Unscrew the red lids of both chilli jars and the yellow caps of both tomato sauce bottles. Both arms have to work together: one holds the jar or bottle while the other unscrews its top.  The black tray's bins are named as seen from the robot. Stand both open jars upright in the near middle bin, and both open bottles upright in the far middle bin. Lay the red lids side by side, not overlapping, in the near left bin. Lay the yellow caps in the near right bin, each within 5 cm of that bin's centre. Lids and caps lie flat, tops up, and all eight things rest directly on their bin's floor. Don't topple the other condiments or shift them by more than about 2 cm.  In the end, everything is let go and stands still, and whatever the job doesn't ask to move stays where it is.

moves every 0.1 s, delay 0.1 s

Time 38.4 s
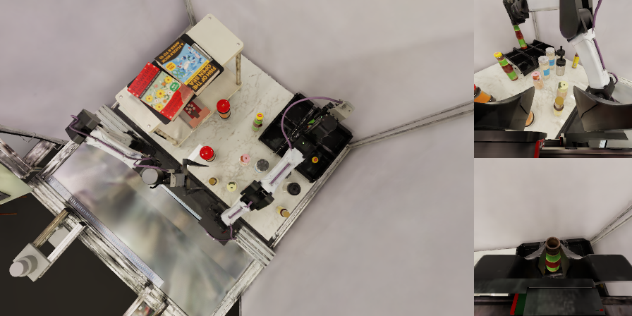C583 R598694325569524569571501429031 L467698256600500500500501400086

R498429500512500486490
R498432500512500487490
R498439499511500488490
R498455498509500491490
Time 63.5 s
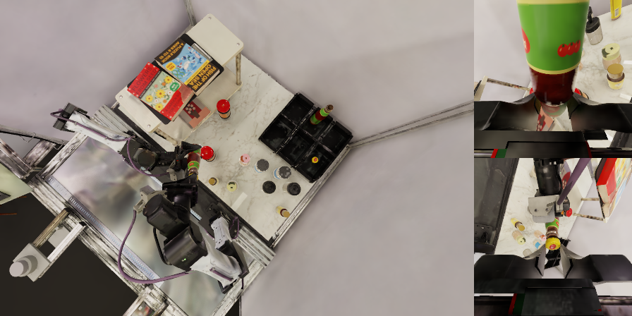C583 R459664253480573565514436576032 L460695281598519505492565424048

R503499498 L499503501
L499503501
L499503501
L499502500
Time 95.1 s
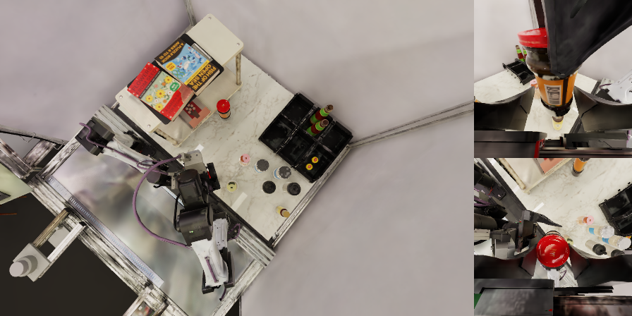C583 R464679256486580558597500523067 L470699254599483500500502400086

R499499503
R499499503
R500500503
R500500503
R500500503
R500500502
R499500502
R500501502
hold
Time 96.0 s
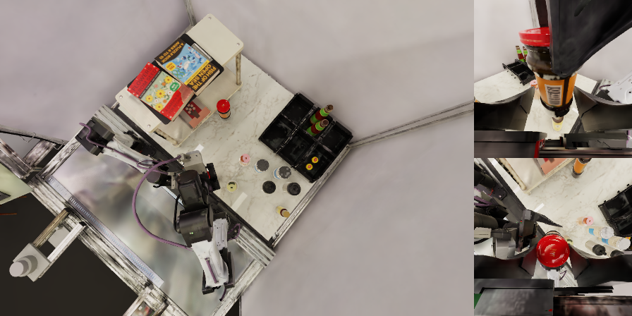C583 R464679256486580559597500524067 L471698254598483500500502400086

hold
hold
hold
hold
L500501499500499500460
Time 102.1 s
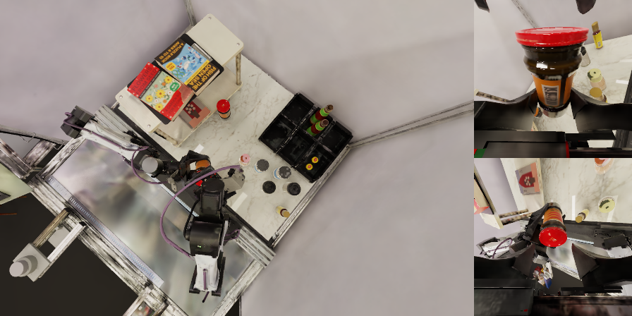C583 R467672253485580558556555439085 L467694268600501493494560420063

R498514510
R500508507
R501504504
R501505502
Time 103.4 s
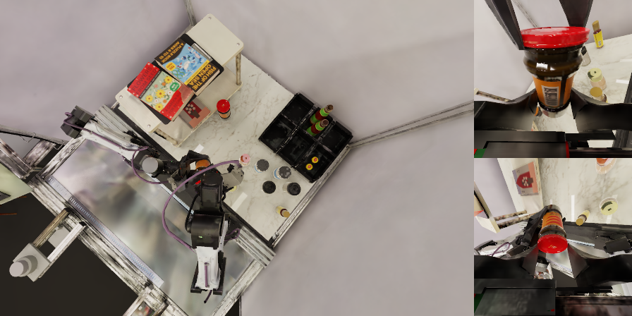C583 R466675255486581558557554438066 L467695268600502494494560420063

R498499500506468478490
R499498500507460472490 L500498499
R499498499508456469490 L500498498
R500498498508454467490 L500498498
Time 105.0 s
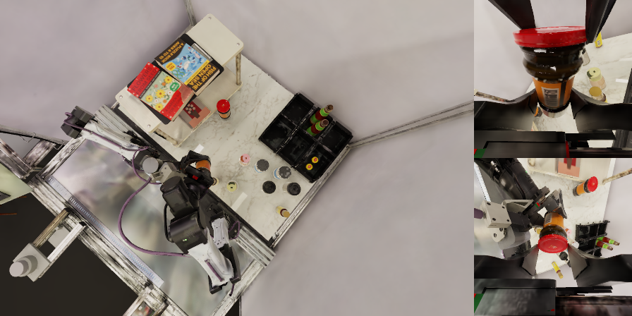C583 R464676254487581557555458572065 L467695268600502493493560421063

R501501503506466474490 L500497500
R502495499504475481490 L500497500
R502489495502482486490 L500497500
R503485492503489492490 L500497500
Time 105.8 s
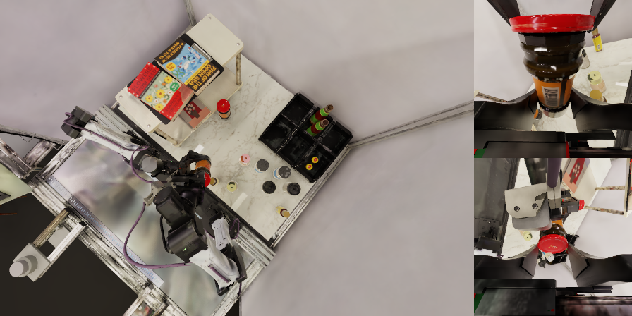C583 R463673252486580558518444581065 L468693267600499492494559419063

R505494493 L499506503501498503490
R505494494 L499506503501498503490
R505494494 L499506503501499503490
R504495494 L499505502
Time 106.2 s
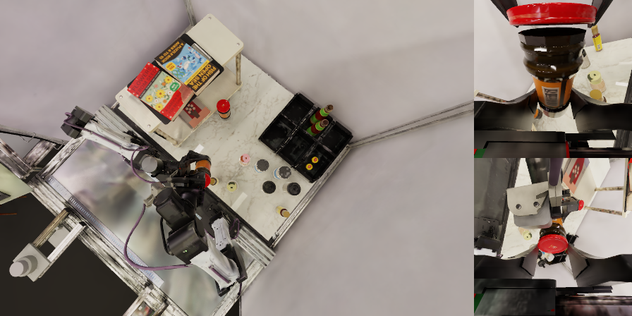C583 R464672252486580559517444581065 L468694267600500492494559420063

R503497495 L499503502
R502500497
hold
L500497501
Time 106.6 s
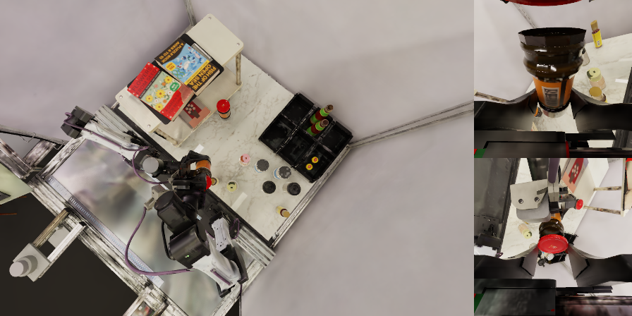C583 R465671250485579559517443581065 L467696268600503493493560420063

L500496500
L500496500
L500496500
L500496500
L500496500
L500496500
L500496500
L500496500
L500497500
L500497500
L500498500
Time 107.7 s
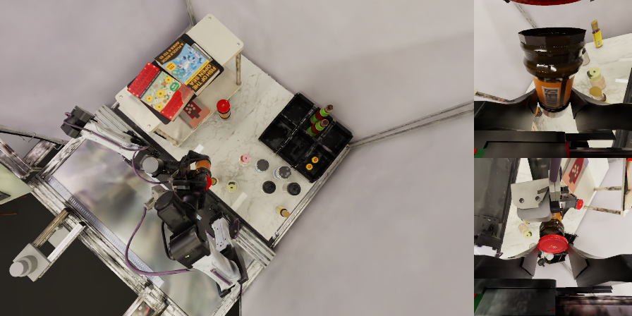C583 R465671250485579559517443581065 L467695268600502493493560420063

L500498500
R505499503500504502490
R510497504500507504490
R524493508501517509490
R535488511502524514490
R543482514503530519490
R545477516505532522490
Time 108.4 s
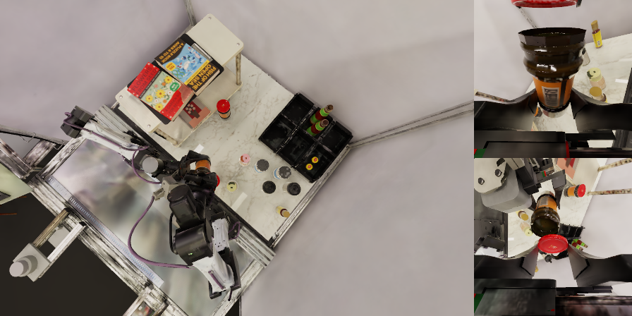C583 R477670253495579561544447573065 L467695268600502493493560420063

R545481520505530522490
R546487523505528522490
R547506534502520518490 L501500496496500498490
R548518543502513514490 L502500492491500497490
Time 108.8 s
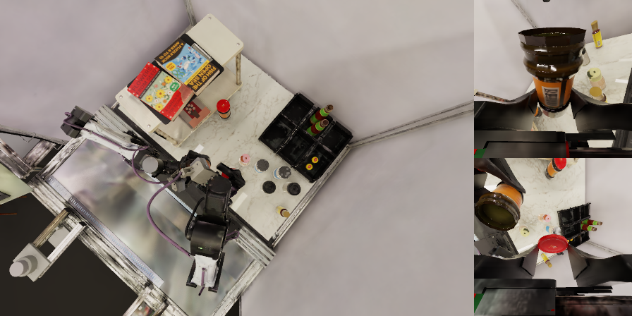C583 R495667259504577564576457548065 L467695268600502493493559420063

R545531552501503507490 L505502485481500494490
R543538555502496502490 L507507477473500493490
R543541558502492498490 L509514470468500493490
R545541559503491496490 L510521468465501494490
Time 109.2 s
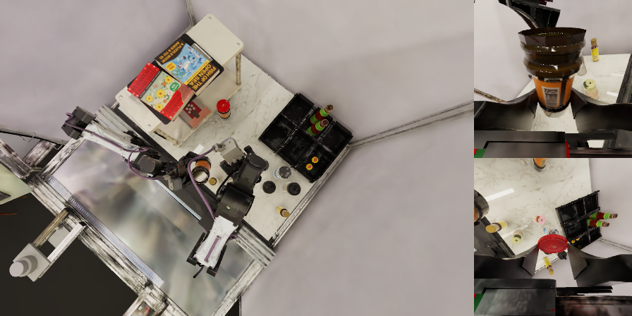C583 R510681272501581559582466546065 L468691264599490495500541409063

R548541560503491494490 L509521472467501494490
R549542560503491493490 L508516476469500494490
R549543559502492493490 L506511483475500495490
R549544558501492494490 L505509487481500496490
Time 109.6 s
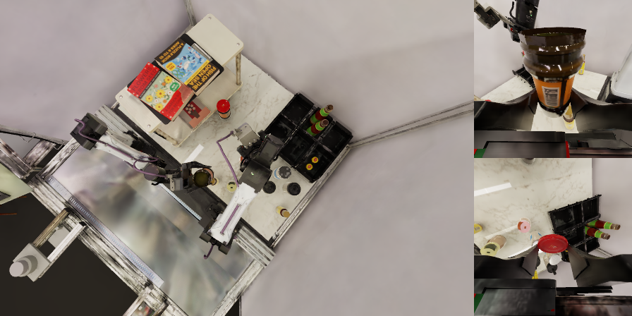C583 R524697289500582557577464553065 L470695256599483499502512401063

R549545556501492494490 L504508491489501498490
R551541556502492493490 L504509492494501500490
R551534554503493492490 L503512492
R549530552503493492490 L504516491501502503490
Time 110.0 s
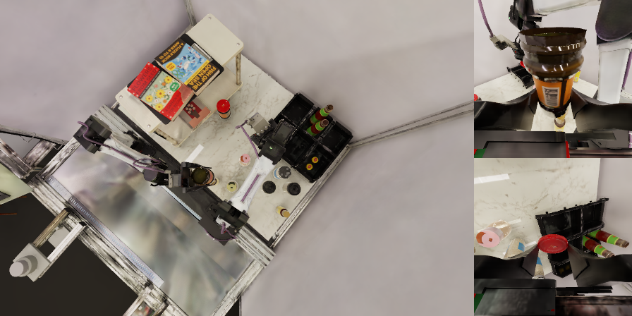C583 R538716305498585552572465560065 L470692256597478503503499400063

R542525544503494493490 L504518491503502504490
R536522535502495494490 L504520490504503505490
R526513522501497495490 L503519491504503505490
R521504515502498496490 L502515493503502504490
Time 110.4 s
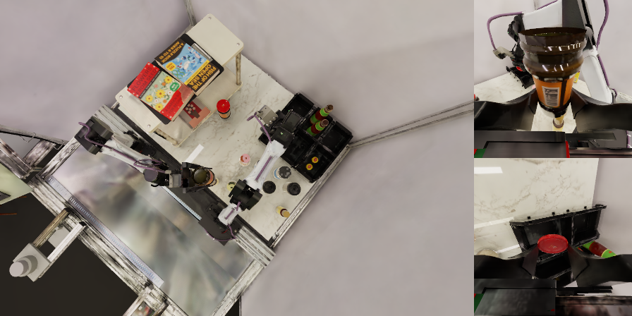C583 R549728317498585552567463564065 L471695255598479503503500400063

R514496507502499497490 L501509496503502503490
R510492503502500497490 L500506497502502502490
R508492500 L500503498
R507493500 L500502499
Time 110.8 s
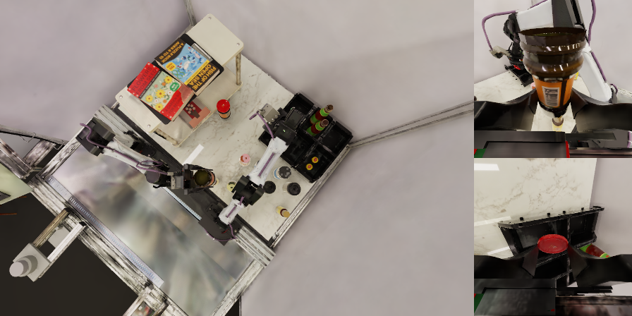C583 R550729319498585553566461565065 L471697254598481501502501400063

R507493500
R507493500
R506494499
R504498498 L500499502
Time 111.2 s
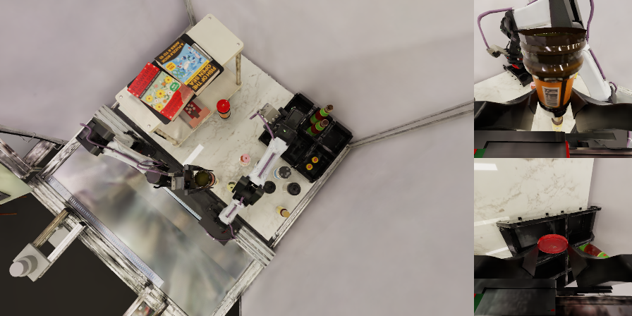C583 R552727320500584554565459564065 L471697253598482500500502400063

R502501498 L500499502
L500499502
hold
hold
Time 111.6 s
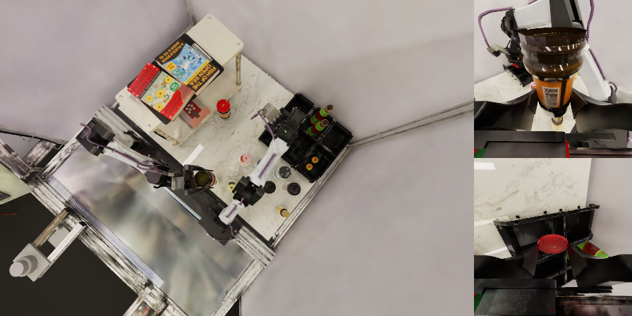C583 R552727319500584554565459563065 L471697253598482500500502400063

hold
R498501499
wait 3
R499508501499500502490
R499516502499499504490
R500533505498498507490
R501546508498498509490
R501546510500497509490
R502538512502497508490
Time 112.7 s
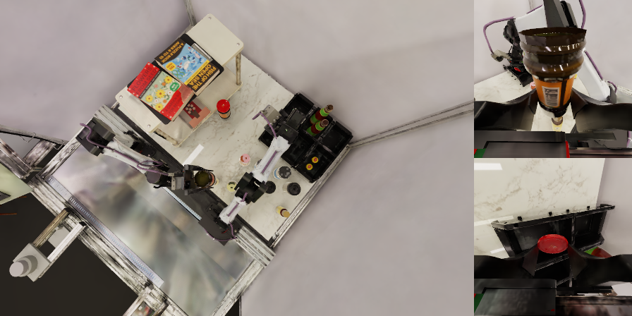C583 R553740319494587549568467566065 L471697253598482500500502400063

R502526514504497506490
R501520516505498505490
R501515516505498504490
R501512514505498503490
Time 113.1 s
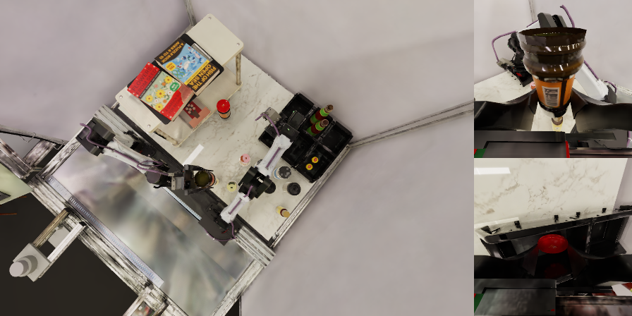C583 R553749321490587548569471567065 L471697253598482500500502400063

R501505511505498502490
R500499509505498502490
R500496508505499501490
R500495507505499501490
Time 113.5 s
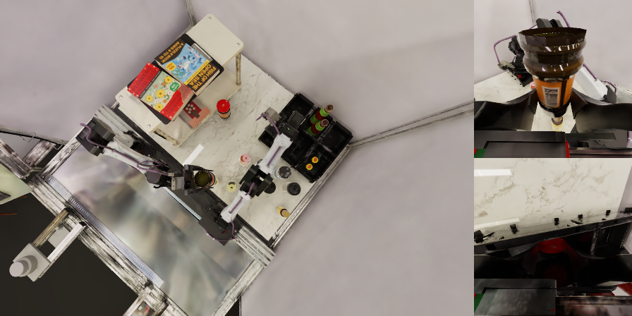C583 R554751322489587549568471567065 L471697253598482500500502400063

R499497506504499502490
R498497505504499502490
R498497504503499502490
R499498503
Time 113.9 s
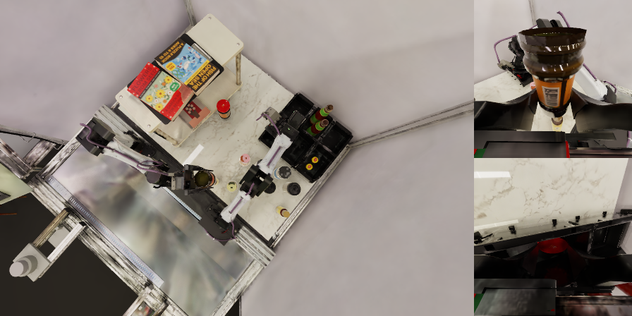C583 R554751324488585551568470567065 L471697253598482500500502400063

hold
hold
hold
hold
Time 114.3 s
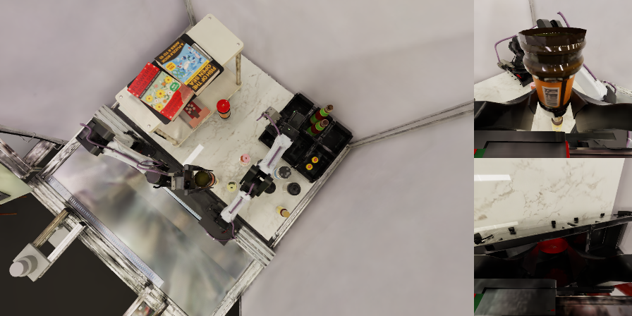C583 R553750324487585552568470567065 L471697253598481500500502400063

hold
R500500500499500500514
R500500500499500500506
R500499500500500500505
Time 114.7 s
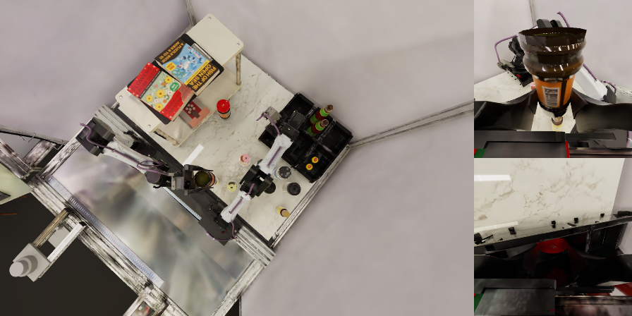C583 R553750324487585552568470567074 L471697253598481500500502400063

hold
R499493497499500499500
R498485494500501498500
R497465489500502495500
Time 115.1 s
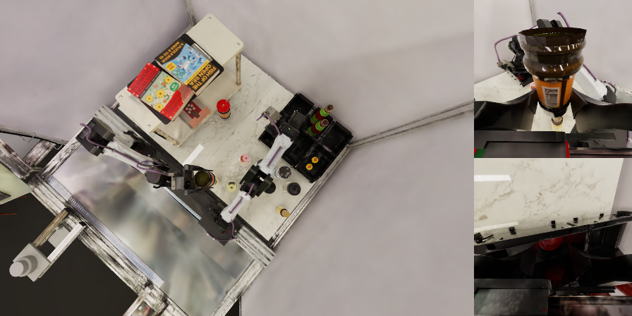C583 R554750324487584552568470567072 L471697253598481500500502400063

R495445484501503492500
R494425481502504489500
R492412480502504487500
R479414473501505492500
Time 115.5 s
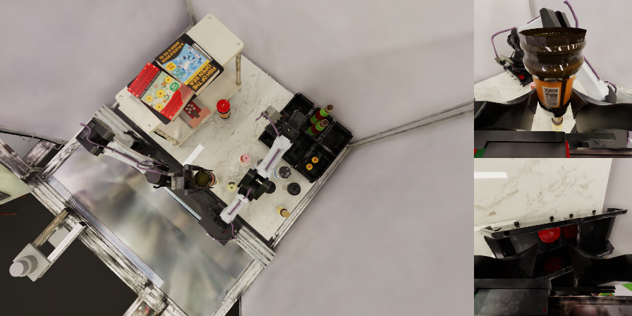C583 R554735321494584555567463564072 L471697254598482500501502400063

R466424465498506499500
R453429461497507504500
R445431456496508508500
R441434453497512510510
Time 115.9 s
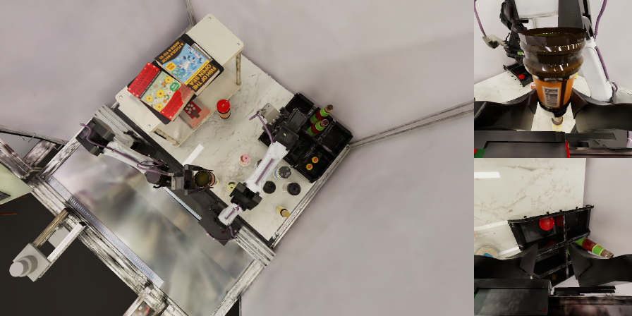C583 R547715315497583556569461561072 L471697254598482500501502400063

R439436450498516512510
R438438448500522514508
R436442446500527516500
R436450444499530518500
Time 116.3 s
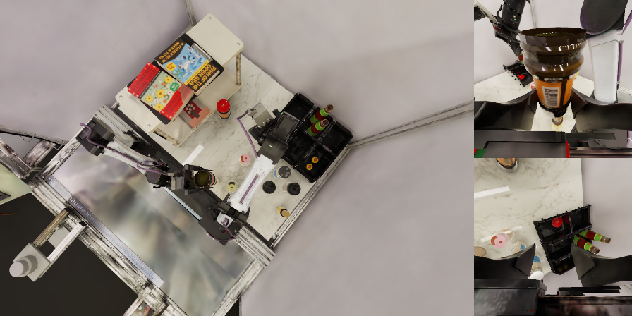C583 R528691302497580560581467548081 L471697254598482500501502400063

R437455445498533519500
R438459445498534519500
R440458445498535519500
R441454444502534518500
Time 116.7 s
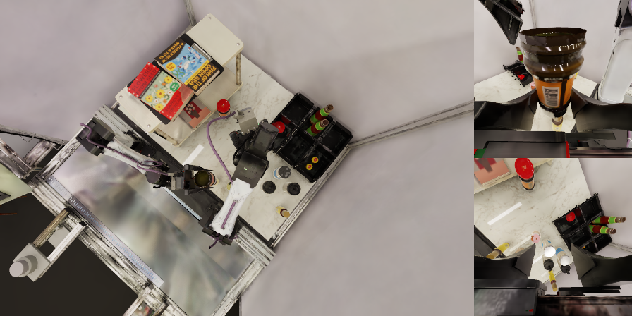C583 R511678290499579562594479528081 L471697254598482500501502400063

R442452442505533517500
R440462438506523515500
R438469437507513513500
R439485439505496509500
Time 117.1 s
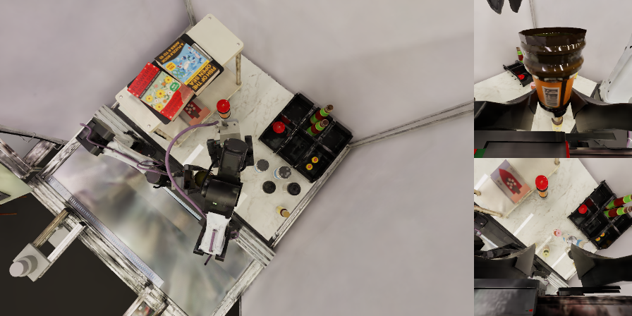C583 R488661274500573569600495506081 L471697254598482500501502400063

R442499443502483505500
R452509454499477502500
R458512466498476500500
R470511479498480499500
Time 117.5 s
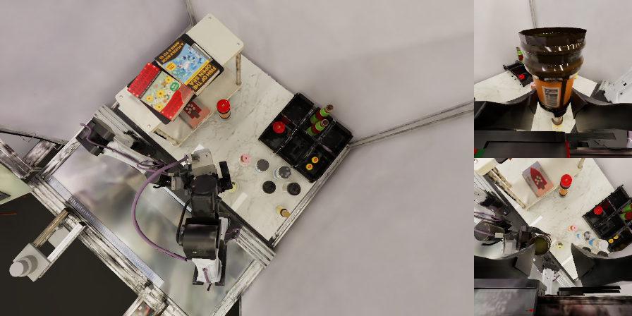C583 R471660257483569570597499525081 L471697254598482500501502400063

R478510486498485498500
R489506493499492498500
R495505496499496498500
R499504498
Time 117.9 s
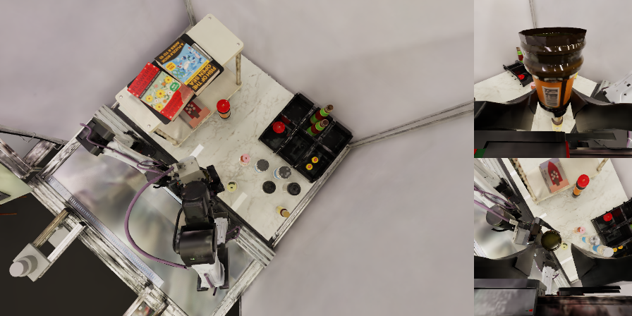C583 R465661254475570567593499537081 L471697254598482500501502400063

R500504498
R500504498
R500504498
R501503498
R501502499
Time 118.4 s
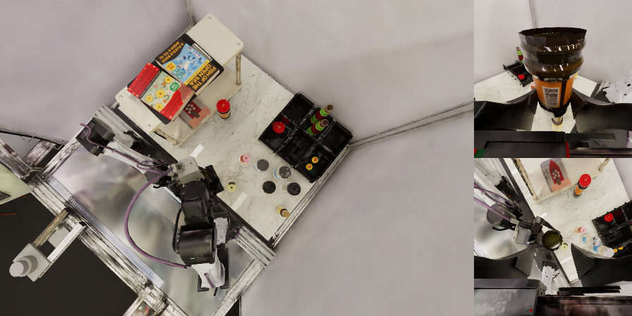C583 R465662254474571566593499538081 L471697254598482500501502400063

hold
hold
hold
R502500501
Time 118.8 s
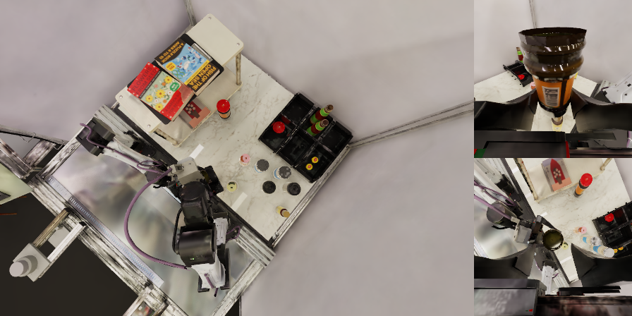C583 R465662253474571565592499538081 L471697254598482500501502400063

hold
R500509503496499499500
R499519504492498499500
R498530506491498498500
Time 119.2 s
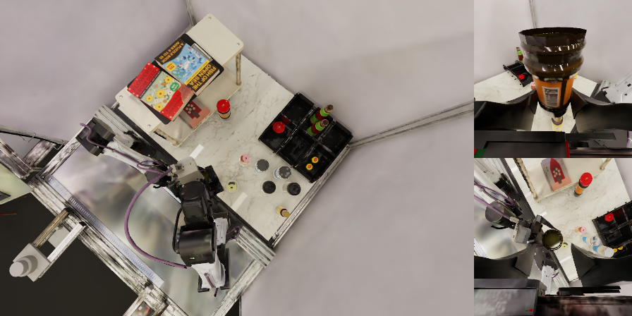C583 R465664253474573563592499539081 L471697254598482500501502400063

R497536507491498499500
R497535508496499500500
R496529509
R496519509505499501500
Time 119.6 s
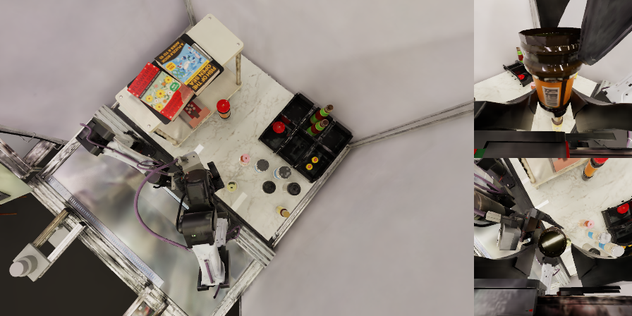C583 R465678253475581553592502540081 L471697254598482500501502400063

R496511510506499501500
R497502511506500501500
R498500510505500501500
R498497508504500501463
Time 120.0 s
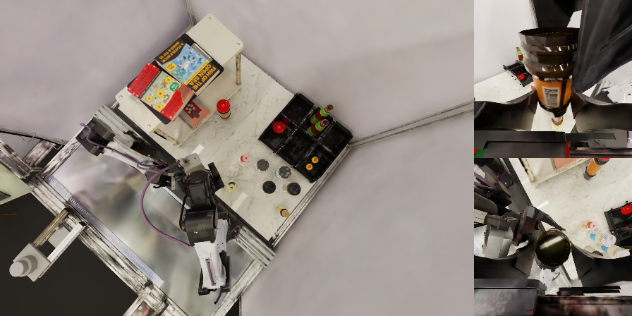C583 R464682254475580555592501540081 L471697254598482500501502400063

R498497506503500501463
R498496504502500501474
R498497504502500501479
R499497504502500501479
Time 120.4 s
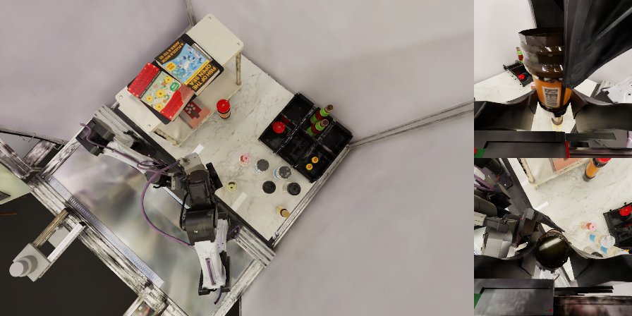C583 R464682255475579555592501540067 L471697254598482500501502400063

R499497504502500501478
R499493504 L500503500500500500524
R499489504 L500507500500500500524
R502482504502503501490 L500511500501500500521
R505473504504505501490 L502530498505500506500
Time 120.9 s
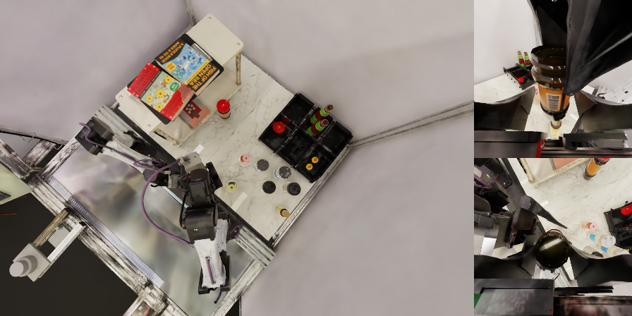C583 R464683255476581553592502540067 L470689255596472502501494400086

R517470503507515501490 L505543496508500511500
R529475502508524502490 L506549495510500513500
R547483502507536502490 L507553494511500515500
R561485504508543501490 L507554494512500516500
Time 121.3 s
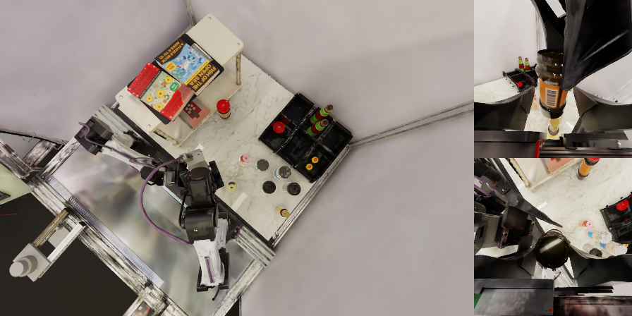C583 R470679257484580557597502525067 L469686255595467503500490400086

R573485511509541500490 L508556494513500516500
R581486519510536499490 L508556494513500517500
R586487529511530498490 L508554494512500516500
R586488538512523496490 L507544494510500514500
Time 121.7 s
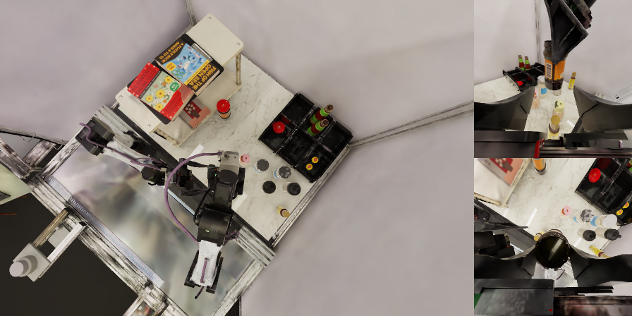C583 R495679257512580558598501479067 L470692254596472502501494400086

R584485543513518495490 L504531496508500510500
R584480544515516493490 L502517498505500507500
R586475543516517492490 L501509500503500504500
R588472542517518490490 L501505500502499502500
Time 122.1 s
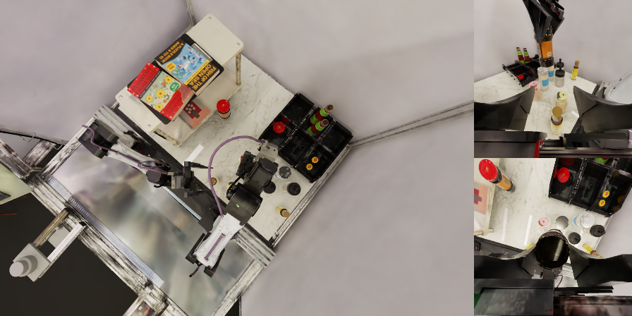C583 R521684267524580554590502457067 L471700254598480500501501400086

R590472540516519490490
R591472539515521489490
R590478540515521489490 L500498501
R589484541514521489490 L500498501
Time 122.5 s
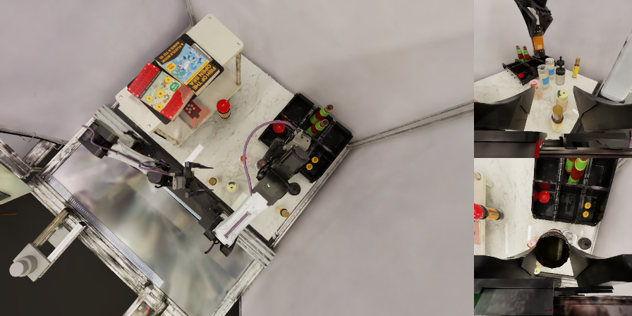C583 R546685279536577553582502442067 L471700254598481501501502400086

R580494543513517490490
R574500545513513490490 L500498500
R560500541513509489490
R549496537512506489490 L500498500
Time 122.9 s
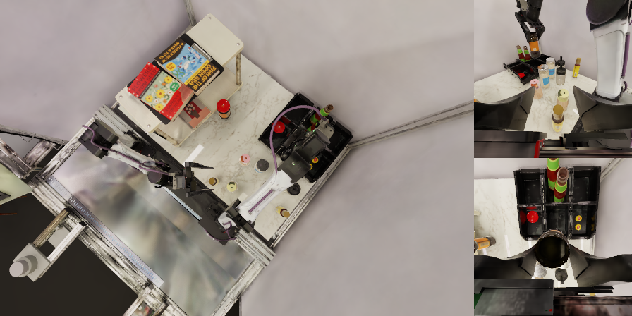C583 R566698291542577549574502433067 L471701254598482501502502400086

R538482527513505488490 L500497499
R531470522513504487490 L500497499
R523461515513504487490 L500497499
R518457511512503488490 L500497499
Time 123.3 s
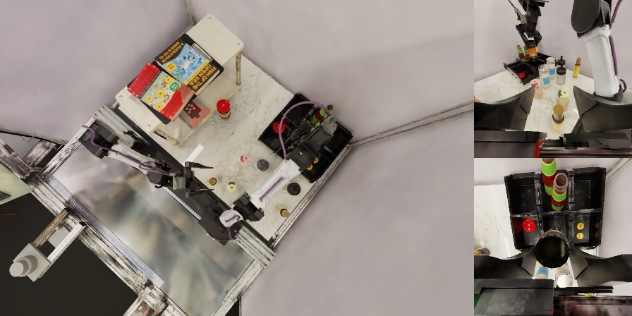C583 R572705297543576548573502432067 L471701254598481501502502400086

R516457508512503489490 L500497499
R515459507511503490490 L500497499
R514461506510502490490 L500498499
R513462506510502490490
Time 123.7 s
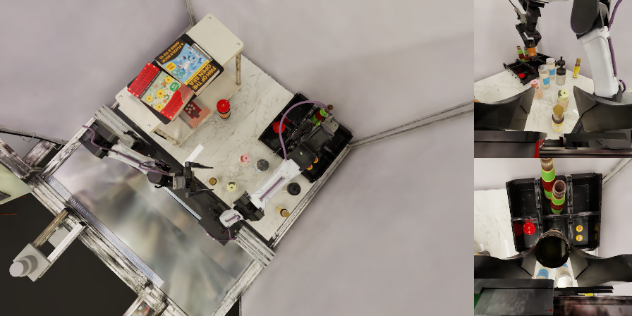C583 R573703298545574549572502431067 L471700254598481501502502400086

R512465505509502491490
R509473503507502493490
R505480500505501495490
R503487498503501497490
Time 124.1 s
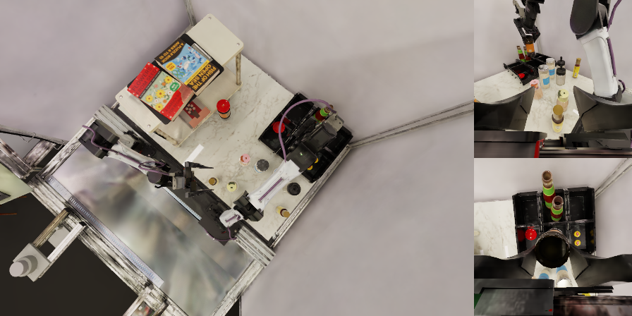C583 R576697300550568554572502431067 L471700254598481501502502400086

R501492497
R500493496
R499494496
R498494497
